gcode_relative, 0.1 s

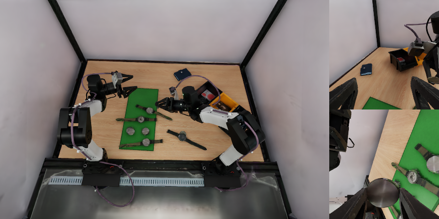R 287 26 168, 21 92 -34, 32 -39 -86, 39. L 369 161 247, 38 -93 -2, -92 -37 -7, 65. Camera -203 19 972, 50 -2 -87, 1 -100 3

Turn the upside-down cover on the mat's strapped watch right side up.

T1 G91 G1 X-0.7 Y8.9 Z-6.7 A-5.7 B-2.7 C3.5 S33.4
T2 G91 G1 X7.1 Y13.2 Z7.4 A0.0 B0.1 C1.9 S65.8
